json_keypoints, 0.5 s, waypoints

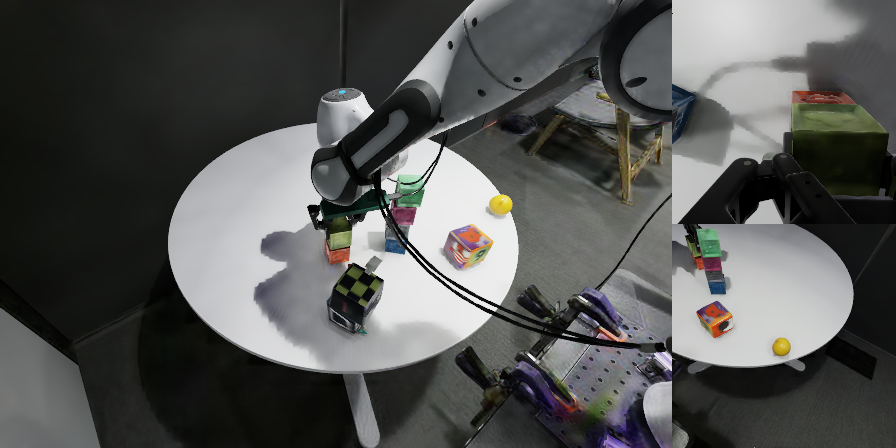R 663 122 88, -1 0 -100, 41 91 -1, 54. Camera 228 486 687, 55 -45 -71, -62 -78 1
{"arm": {"points": [663.9, 122.9, 207.7, 647.9, 88.8, 87.9, 678.0, 156.2, 87.4]}}

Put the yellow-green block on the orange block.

{"arm": {"points": [665.4, 122.8, 209.0, 644.2, 72.9, 89.1, 687.3, 171.9, 88.9]}}
